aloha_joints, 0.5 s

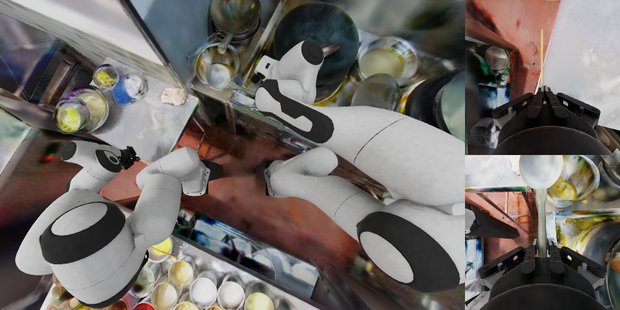R joints 31 -36 -14 -164 12 145 -96, 359 -102 212, 18 33 -92, 88 -48 0, 22. L joints 30 -37 61 -168 49 137 -80, 61 566 82, 1 0 -100, 99 -16 0, 1. Camera -8 -32 864, 12 7 -99, 1 -100 -7
[0.522, -0.641, 1.060, -2.936, 0.854, 2.388, -1.400, 0.02, 0.534, -0.632, -0.242, -2.864, 0.207, 2.523, -1.684, 0.26]

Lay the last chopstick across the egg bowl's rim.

[0.484, -0.576, 1.121, -2.933, 0.844, 2.417, -1.376, 0.31, 0.534, -0.632, -0.242, -2.864, 0.207, 2.523, -1.684, 0.00]
